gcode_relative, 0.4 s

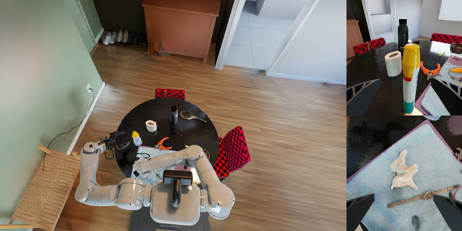R 226 226 110, 25 11 -96, 71 -70 11, 90. L 417 387 180, 57 -74 -34, -79 -61 0, 89. Camera -105 20 1429, 51 2 -86, 8 -100 2

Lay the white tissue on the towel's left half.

M2
